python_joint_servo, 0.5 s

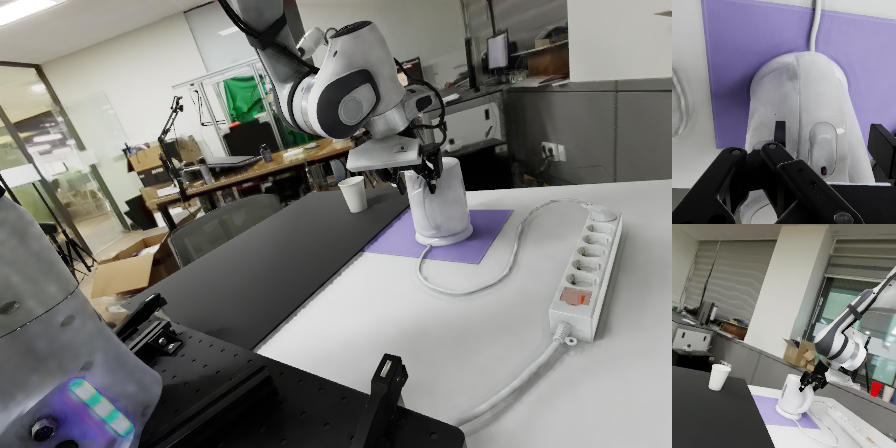R joints -26 34 16 -127 10 183 -28, 625 -106 153, 40 4 -92, -5 100 2, 63. Camera -4 -418 382, 70 63 -34, 56 -78 -28
arm.servo_j([-0.457, 0.600, 0.284, -2.215, 0.175, 3.188, -0.481])
arm.gripper.move(0.063)

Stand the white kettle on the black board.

arm.servo_j([-0.442, 0.641, 0.267, -2.185, 0.169, 3.222, -0.491])
arm.gripper.move(0.064)
